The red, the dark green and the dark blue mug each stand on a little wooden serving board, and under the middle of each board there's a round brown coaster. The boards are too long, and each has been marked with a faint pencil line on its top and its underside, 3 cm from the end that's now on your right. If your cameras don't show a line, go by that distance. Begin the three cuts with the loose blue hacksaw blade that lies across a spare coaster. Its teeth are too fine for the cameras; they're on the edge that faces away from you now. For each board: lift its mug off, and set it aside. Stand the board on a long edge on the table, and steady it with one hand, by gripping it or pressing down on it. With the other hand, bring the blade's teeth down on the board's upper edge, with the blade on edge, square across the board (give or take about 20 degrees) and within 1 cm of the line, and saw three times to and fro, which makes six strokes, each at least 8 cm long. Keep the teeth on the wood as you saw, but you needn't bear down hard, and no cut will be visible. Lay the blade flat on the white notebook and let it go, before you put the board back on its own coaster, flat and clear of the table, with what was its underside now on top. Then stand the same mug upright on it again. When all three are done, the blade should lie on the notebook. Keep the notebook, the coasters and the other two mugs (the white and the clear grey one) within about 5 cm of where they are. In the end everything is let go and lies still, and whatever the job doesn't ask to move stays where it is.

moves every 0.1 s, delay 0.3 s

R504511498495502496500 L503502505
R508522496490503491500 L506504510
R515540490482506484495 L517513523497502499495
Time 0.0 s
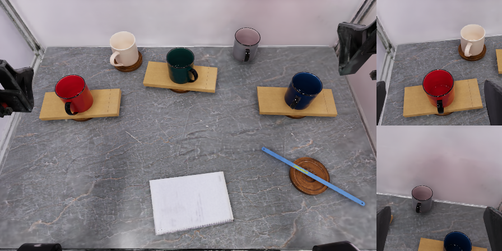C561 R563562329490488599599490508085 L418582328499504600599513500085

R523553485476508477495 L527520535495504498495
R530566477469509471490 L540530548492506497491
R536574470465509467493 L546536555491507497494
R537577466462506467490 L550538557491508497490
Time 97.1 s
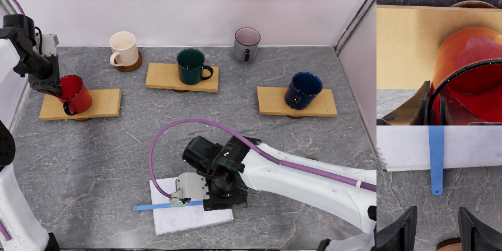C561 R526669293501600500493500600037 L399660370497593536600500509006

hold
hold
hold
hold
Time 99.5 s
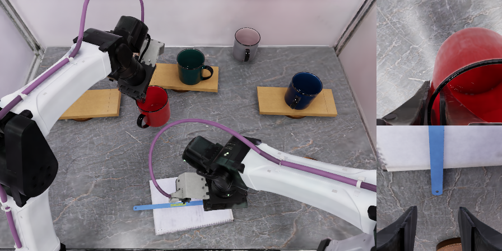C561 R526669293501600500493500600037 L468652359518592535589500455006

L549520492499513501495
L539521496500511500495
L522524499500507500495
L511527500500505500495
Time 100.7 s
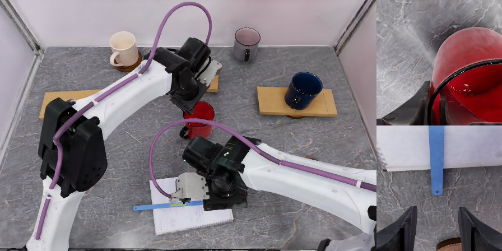C561 R526669293501600500493500600037 L499664356526592530576500435006

L498513498
L498513498
L499513498
L499512498
L499509498
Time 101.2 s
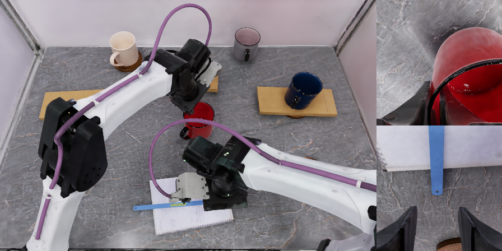C561 R526669293501600500493500600037 L499665355526592530576500435006

L500506499
L500503499
hold
hold
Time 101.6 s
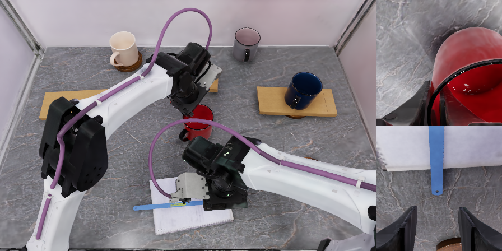C561 R526669293501600500493500600037 L498668355525592529575501434006

hold
hold
hold
L500501499
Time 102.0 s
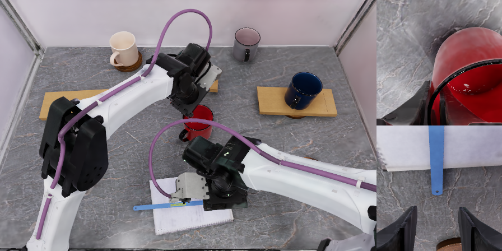C561 R526669293501600500493500600037 L498668355525592530575501434006

L500502499499500499514
L500503499
L500503499499500500521
L497504499499499501509
L495504499499499502521
L495504500499499502515
L494504500499499503511
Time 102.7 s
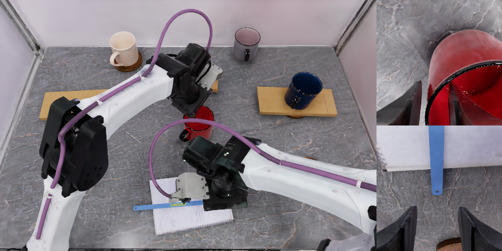C561 R526669293501600500493500600037 L500668355528592529574499433024

L494504500500498503500
L494504500500499503500
L494504500500499503500
L493501498499499503500
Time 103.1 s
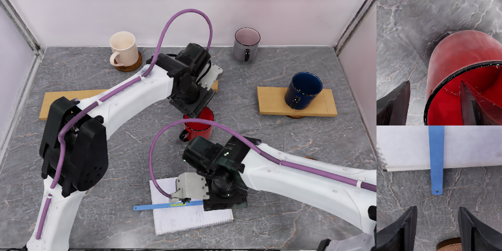C561 R526669293501600500493500600037 L500668355528592529574498433042

L492499496498499503500
L491489494498499503500
L491479493498499503500
L491464498502501501500
L492449505507503499500
L483444514516506497500
L473439519524510496500
